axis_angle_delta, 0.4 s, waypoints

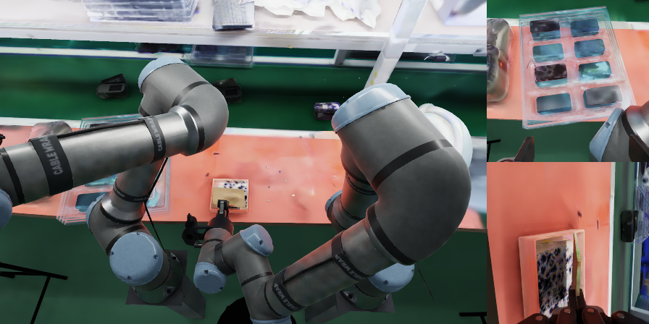R 210 108 74, 85 -3 -53, 53 -2 85, 3. L 114 512 380, 48 -2 -87, -1 -100 2, 88. Camera -196 24 954, 54 3 -84, 3 -100 -2

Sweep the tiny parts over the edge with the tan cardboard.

right position: 0.0 0.0 1.6; rotation: -0.01 1.00 -0.06 0.1; gripper: 0.1
left position: 0.0 0.0 0.0
